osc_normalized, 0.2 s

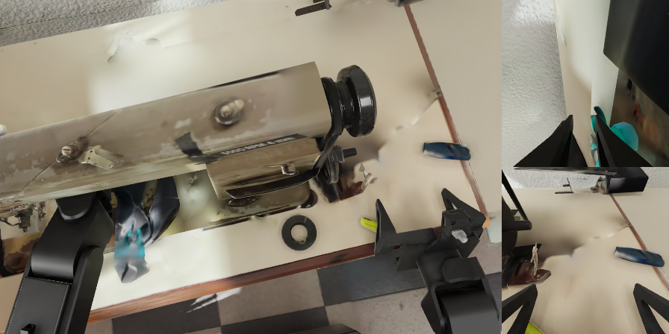R 436 -248 39, 92 -4 -39, -3 -100 2, 99. L 641 235 27, 90 11 -42, -42 -1 -91, 23. Camera 371 13 677, 25 -5 -97, -19 -98 0

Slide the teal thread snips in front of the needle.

[0.000, 0.000, 0.000, 0.000, 0.000, 0.000, -0.98, -0.095, 0.011, -0.008, -0.016, -0.015, -0.086, 0.53]
